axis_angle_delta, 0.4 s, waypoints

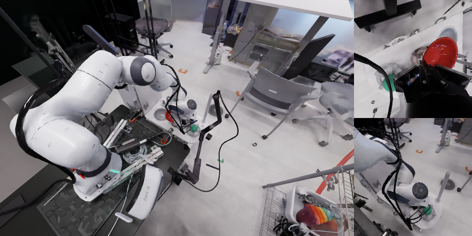R 573 -27 98, 8 32 -94, 31 89 33, 7. Camera 73 -372 1035, 45 33 -83, 60 -80 1

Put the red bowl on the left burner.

position: 0.8 -3.1 -0.6; rotation: -0.52 0.45 0.73 0.6; gripper: 0.0
